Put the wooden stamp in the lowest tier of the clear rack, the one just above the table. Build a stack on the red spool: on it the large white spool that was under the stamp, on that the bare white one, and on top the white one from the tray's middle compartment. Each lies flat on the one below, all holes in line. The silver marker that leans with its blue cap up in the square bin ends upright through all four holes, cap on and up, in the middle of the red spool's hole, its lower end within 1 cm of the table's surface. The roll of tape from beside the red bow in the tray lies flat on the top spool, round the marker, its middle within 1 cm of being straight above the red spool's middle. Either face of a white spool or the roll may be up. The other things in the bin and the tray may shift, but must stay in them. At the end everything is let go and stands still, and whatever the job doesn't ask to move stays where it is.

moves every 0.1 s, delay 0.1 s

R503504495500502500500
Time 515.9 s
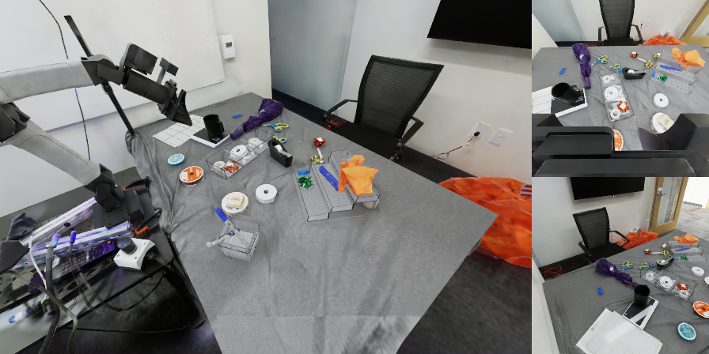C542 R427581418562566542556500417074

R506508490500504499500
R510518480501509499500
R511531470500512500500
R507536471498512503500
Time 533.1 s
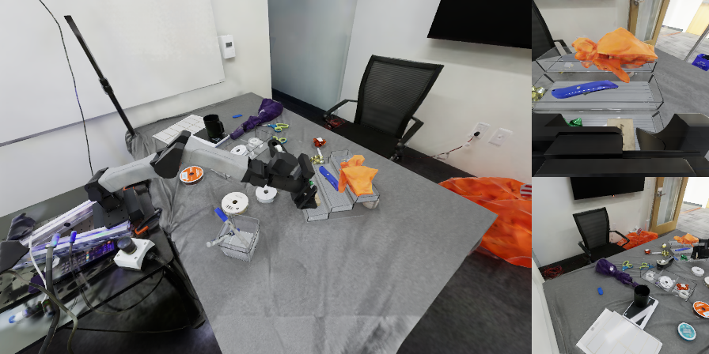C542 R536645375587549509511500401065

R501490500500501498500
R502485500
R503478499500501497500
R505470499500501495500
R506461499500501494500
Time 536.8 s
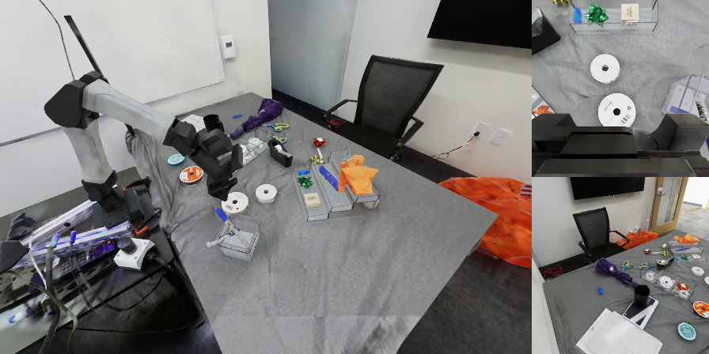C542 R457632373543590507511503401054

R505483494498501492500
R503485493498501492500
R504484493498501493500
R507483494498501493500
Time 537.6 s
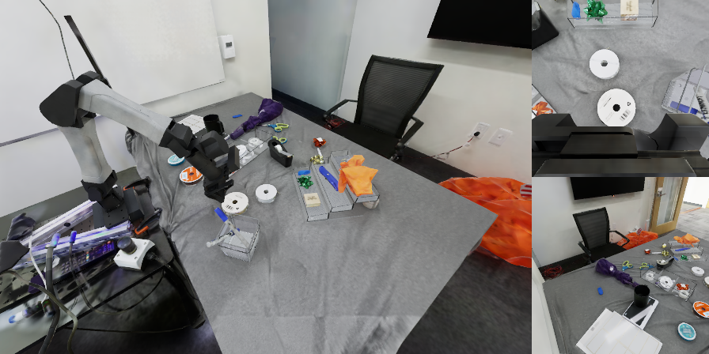C542 R454632373543590507510502401054

R509484495499501494500
R505491496499501497500
R503497498
R503498500
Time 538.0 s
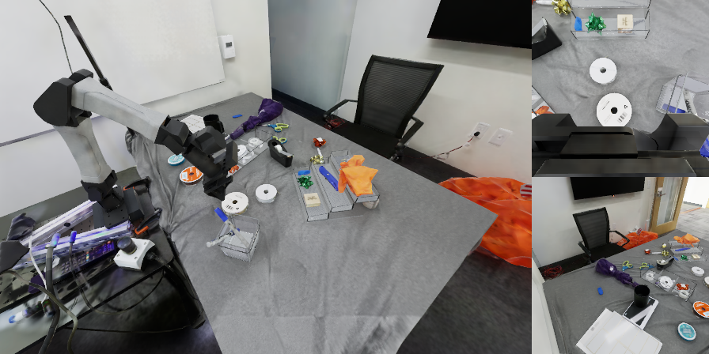C542 R456629371548588505509501400054

R503498501
R503498501
R503498501
R503498501
R503498501
R503498501
R503498501
R502499501
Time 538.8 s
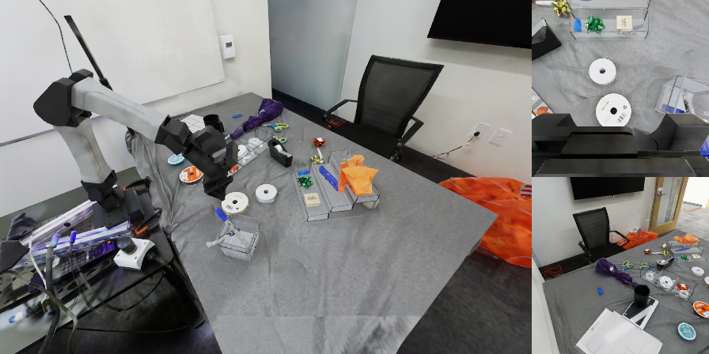C542 R457628371548587505509500400054

hold
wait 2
R502505500
R504508499500500499500
R510517497500501498500
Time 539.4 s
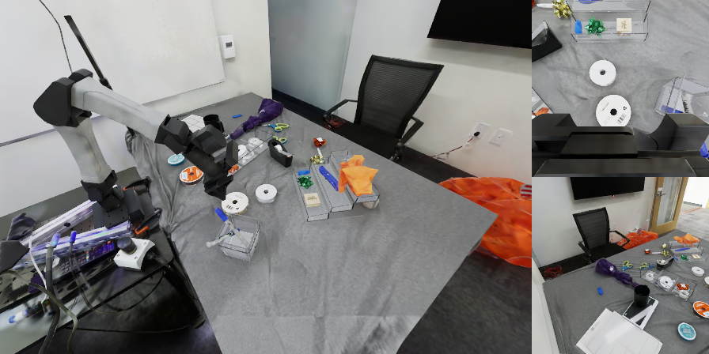C542 R458628371550587505509500400054

R512528495
R508538494500501503500
R504540493500502505500
R503532494500501503500
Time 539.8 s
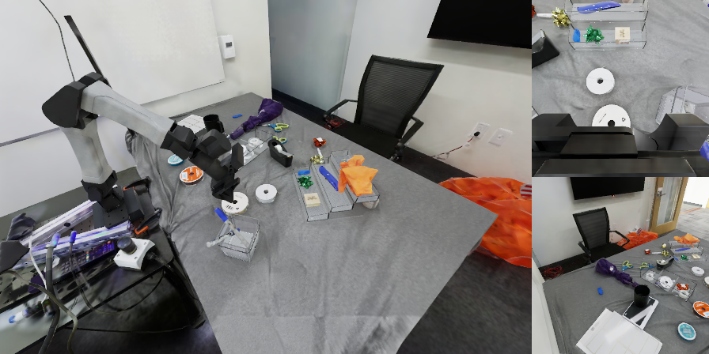C542 R464632370554584504509500400054

R499523496500501503500
R495522496500501504500
R493524497500501505500
R492526496500501506500
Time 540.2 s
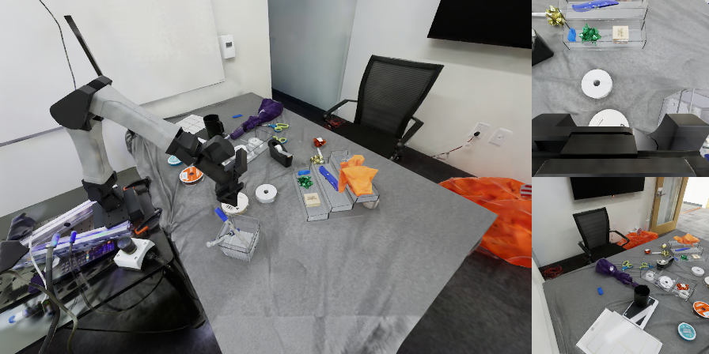C542 R467635370556583504508499400054

R491525497500501507500
R490524497500501507500
R491523497500501506500
R491521497500501506500
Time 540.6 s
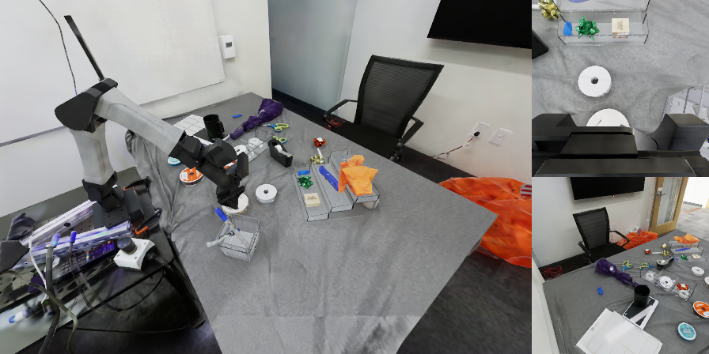C542 R466639370553584504508500400054

R491520497500501506500
R491519497500501505500
R492517497500501505500
R492516497500501505500
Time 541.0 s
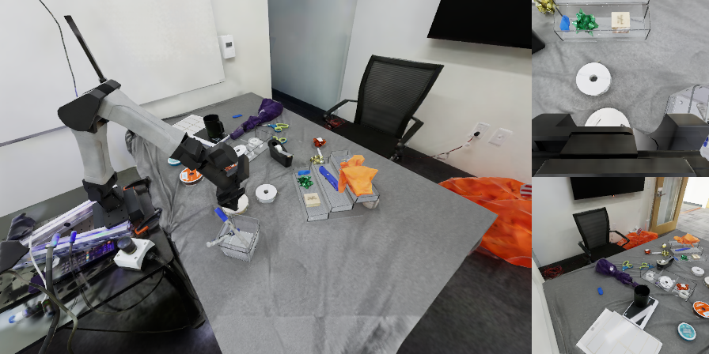C542 R465641370552585504508500400054

R492516497500501505500
R493515497500501504500
R493514497500501504500
R493512498500501504500
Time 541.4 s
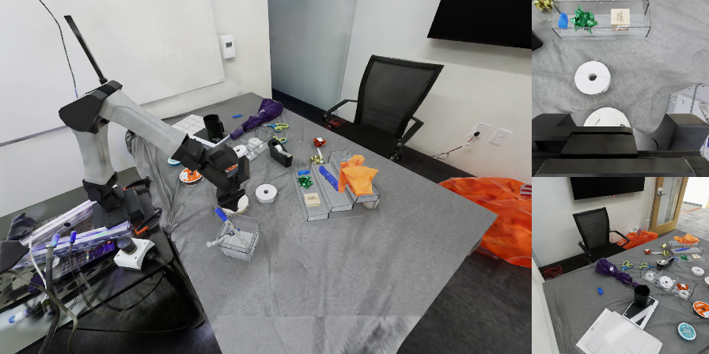C542 R465642369551586504508500400054

R495508499
R496504499
R497503500
R497502500
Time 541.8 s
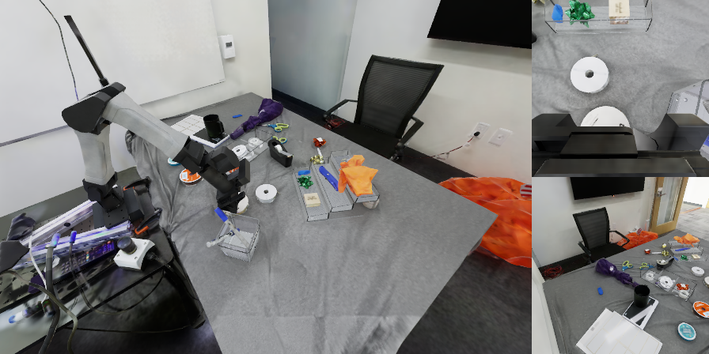C542 R464644369549587503507500400054

R497502500
R497502500
R497502500
R498502500
R498502500
R498501500
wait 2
R499501500501500500495
R499500500500500500495
R499500500500499500493
R500500501500499499493
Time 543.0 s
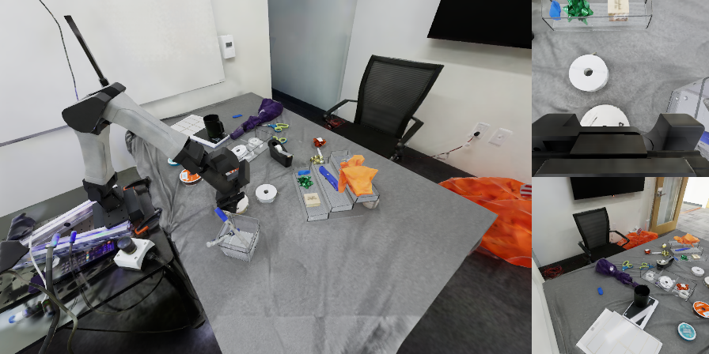C542 R464645369548587503507500400047

R500499501501499499495
R500499501501500499493
R501499501500500499495
R502498500500500499495
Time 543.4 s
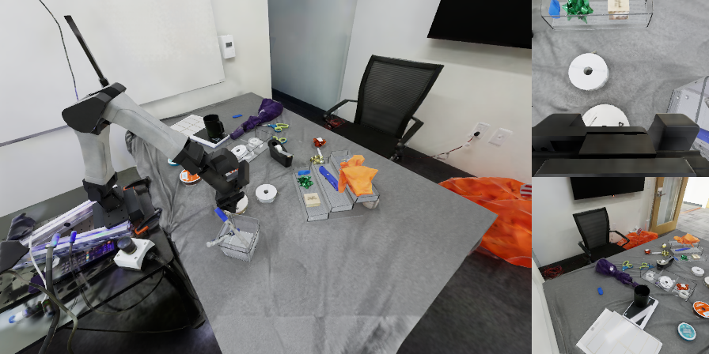C542 R463645369548588503507500400040

R502496500500500499507
R503494500
R505489500500500497500
R507483500500500495500
R509475500500500493500
R511467500500500491500
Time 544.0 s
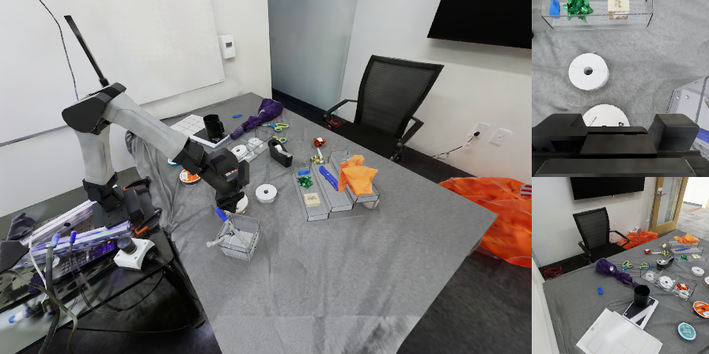C542 R463645369548588503507500400039

R514457500500500488500
R515451500500500486500
R509449501500500487500
R503448502500499488500
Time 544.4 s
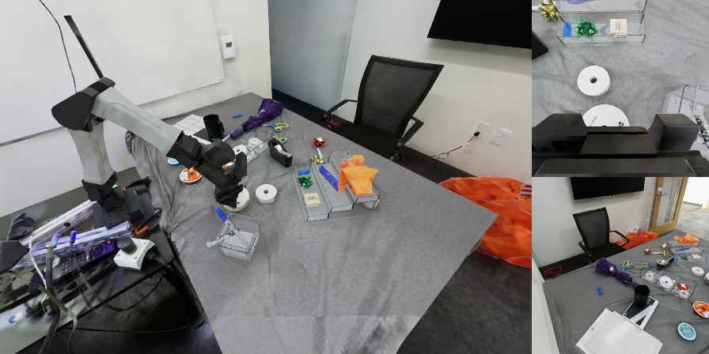C542 R466636369555583503507499400039

R485451505500498492500
R467455508500497495500
R459464509500497498500
R461471509500497498500
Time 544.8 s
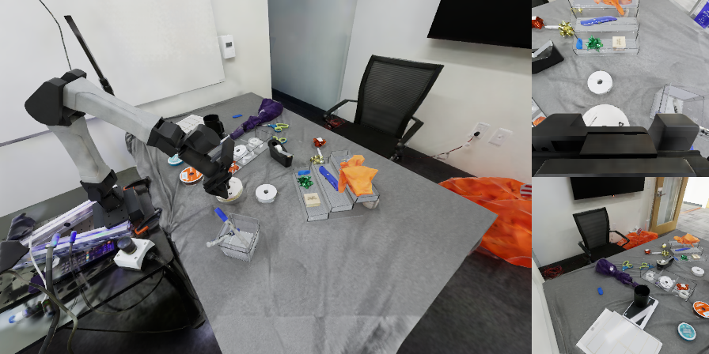C542 R458624369560580503507499400039

R462477510500496499500
R473483509500496499500
R473485508500496499500
R469486508500496499500
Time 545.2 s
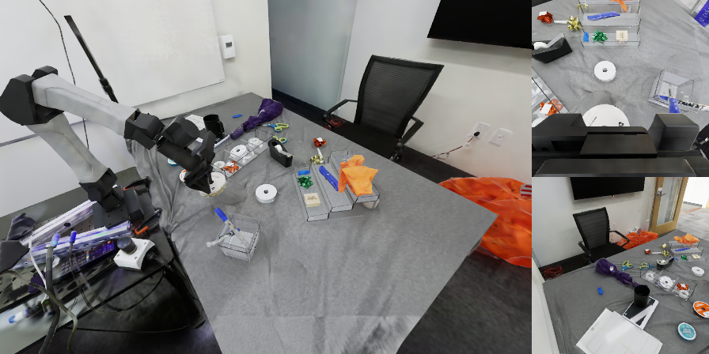C542 R446619370558581504508499400039

R459487509500495500500
R473486508500495498500
R473488508500495498500
R468491509500495499500
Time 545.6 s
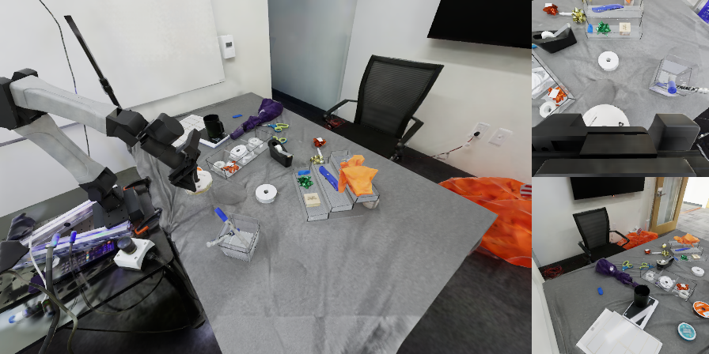C542 R435617371557582505510499401039

R458493510500494501500
R472491508500495499500
R474492509500494498500
R468496510500493500500
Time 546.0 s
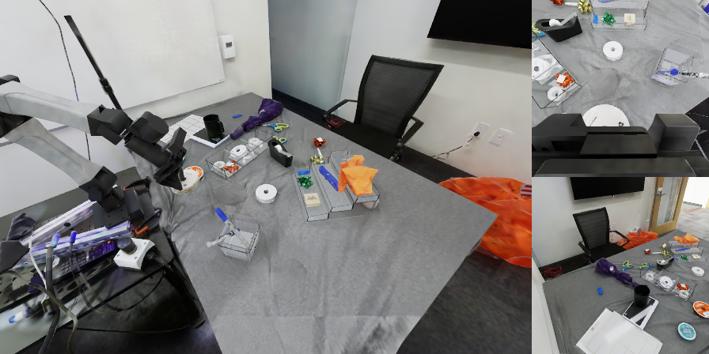C542 R423616372555583506513499401039

R459498511500492501500
R473496509501493499500
R474498511501491499500
R469502515501488500500
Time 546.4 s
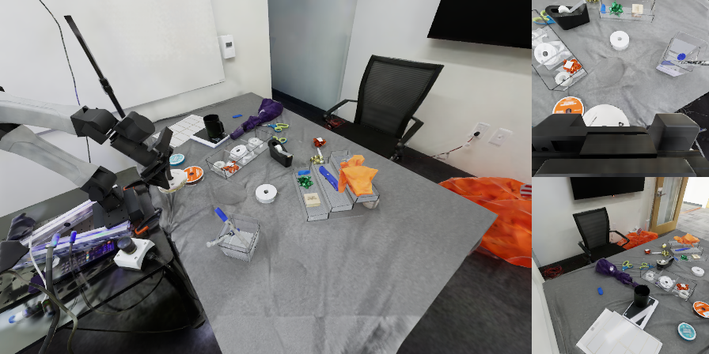C542 R412616374553585509518499402039

R462505517500486501500
R468509523500482501500
R473513528500479501500
R481511521500483501500
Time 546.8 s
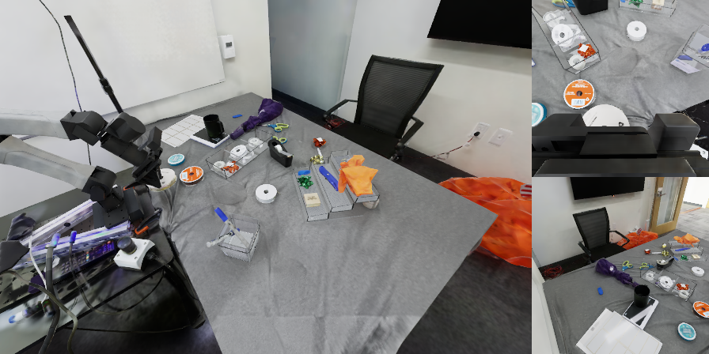C542 R400620380549586516533499406039

R494513523500485501500
R504514526501486500500
R505514526500486501500
R504515520500490503500
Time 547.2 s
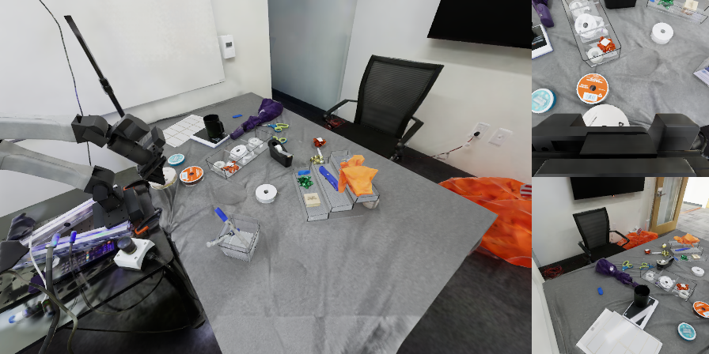C542 R399625388545586524549499413039

R508510518500493501500
R510507517501494500500
R507505514500495500500
R506503512501496500500
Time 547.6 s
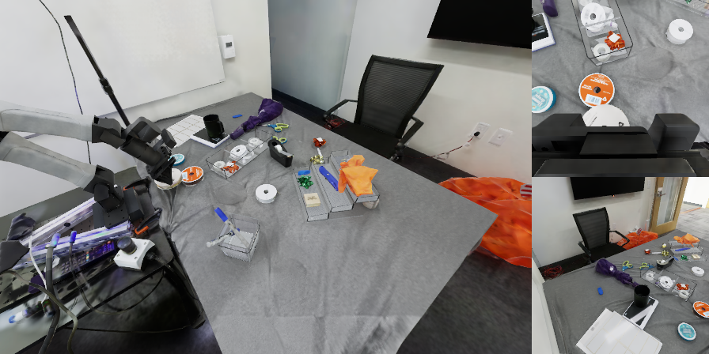C542 R402630393541587526554499416039

R506502511501496500500
R507500510501497499500
R507499511501496499500
R507498511501496499500
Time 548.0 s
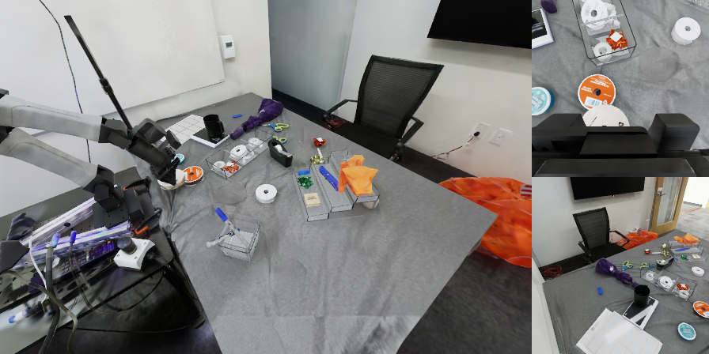C542 R403632394540588526556499417039

R508498511501497499500
R508495511502497498500
R507492510502497497500
R507491509502497497500
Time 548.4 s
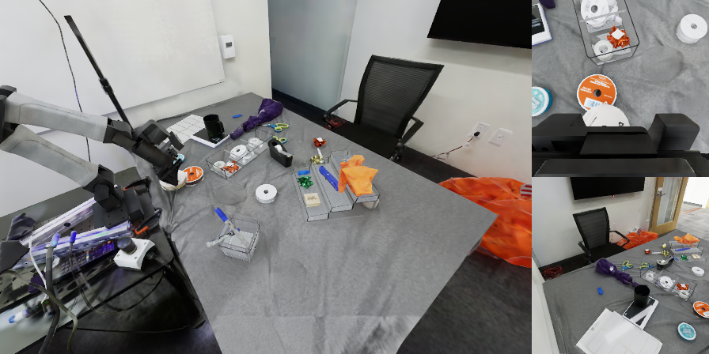C542 R404634395538589526557500418039

R507491508502498497500
R507491508502498497500
R506491508502498497500
R507491508502498497500
R506492506502499497500
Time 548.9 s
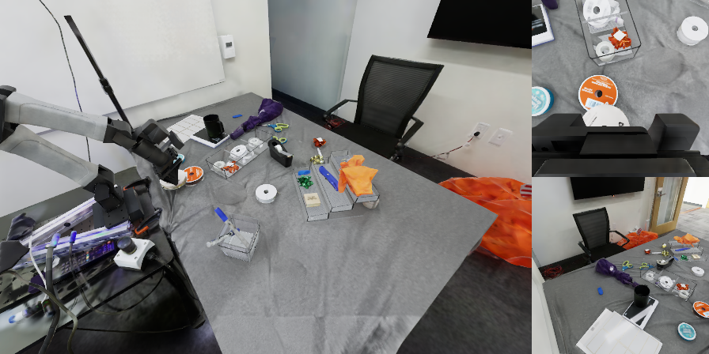C542 R404633396539588527558500418039

R504494504
R501497502
R501498501
R501498501
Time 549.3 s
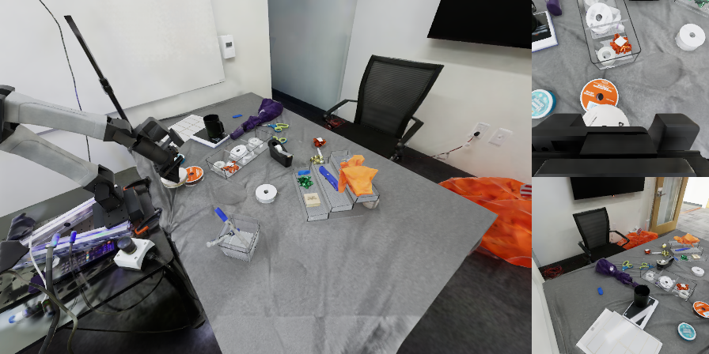C542 R405632397540587528558499419039

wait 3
R502499503
R504500505501499500500
R509501512501497499500
R512503517501496499500
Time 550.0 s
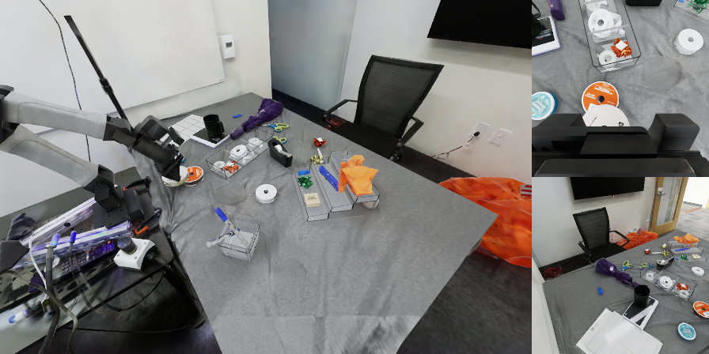C542 R407631399542586530559499419039

R514505521501496499500
R515506522501496499500
R516506522500496499500
R514507520500496500500
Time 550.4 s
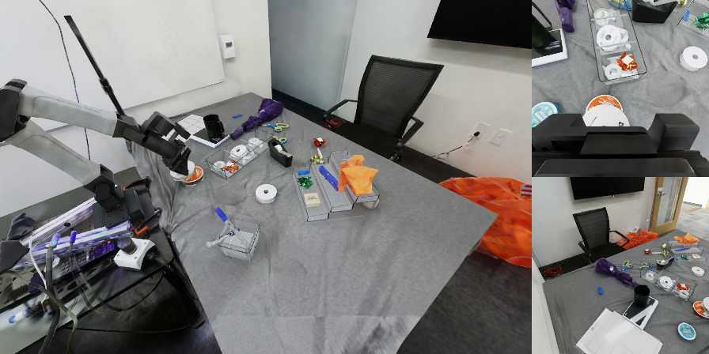C542 R413630407544583534563499422039

R509507513
R505509509499498502500
R504511508498498502500
R503511506498498502500
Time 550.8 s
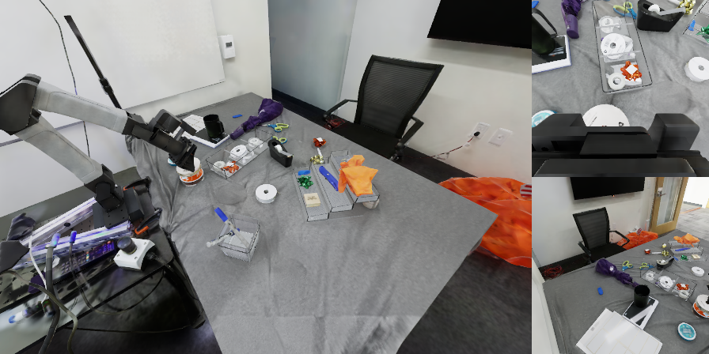C542 R417631412544582537565499424039

R499513502497499503500
R497514498496499504500
R497514498496500505500
R497514497496500504500
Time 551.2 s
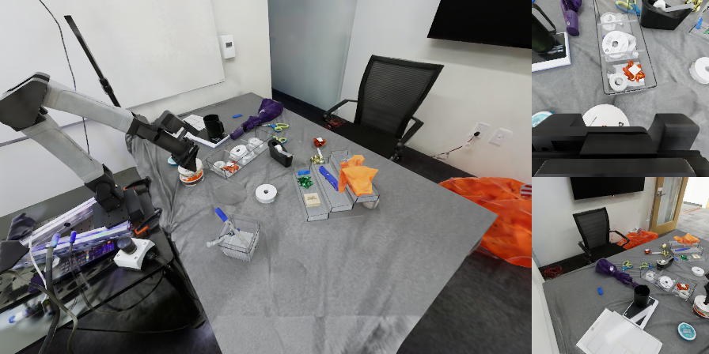C542 R417633413542583536566499425039

R496514496497500504500
R495514495496500505500
R495514495497500504500
R495513496497500504500
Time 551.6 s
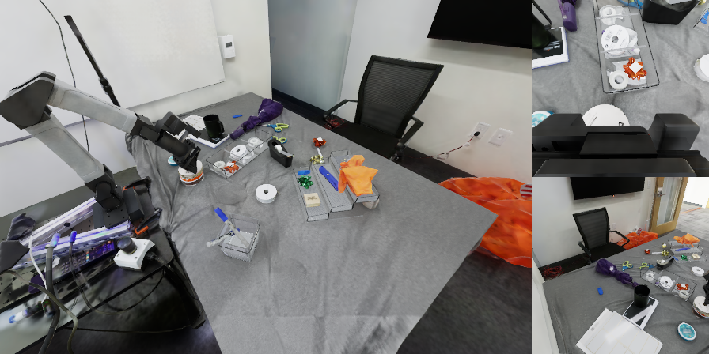C542 R417635413540585535567500425039

R496511496497500503500
R496510496497500503500
R496509496498500503500
R497508496498500503500
